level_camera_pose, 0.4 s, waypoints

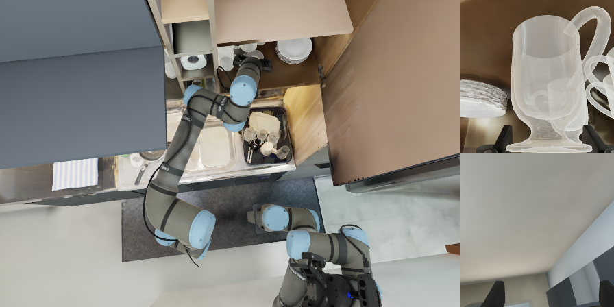R 126 521 -147, -77 -61 19, 10 18 98, 88. L 96 788 591, 18 57 80, -97 0 22, 69. Camera 1572, 0 97 25, 100 0 0
R532630213423439519510518598088 L524697398518557580403500522069

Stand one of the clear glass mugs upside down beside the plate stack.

R532630213423439519510518598087 L524698398518557580402500522029
